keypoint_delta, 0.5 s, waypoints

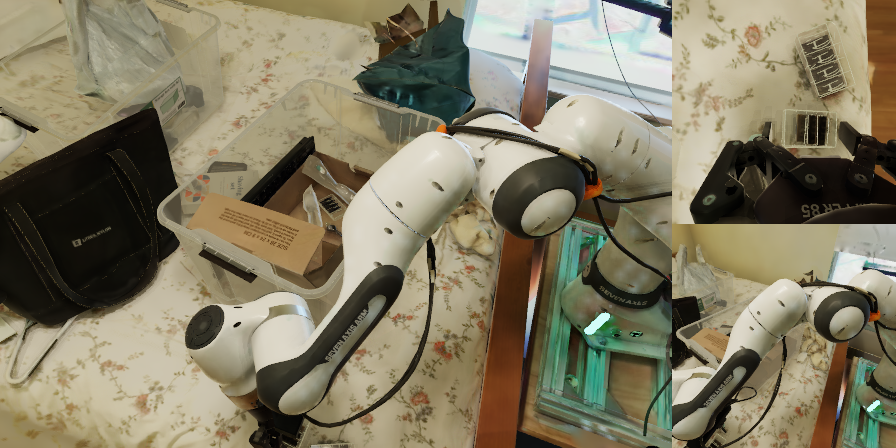R -85 964 336, 30 95 -7, -33 4 -94, 82. Camera 994, -1 76 65, 100 1 0

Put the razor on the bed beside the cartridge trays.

R505430500497499499496502509
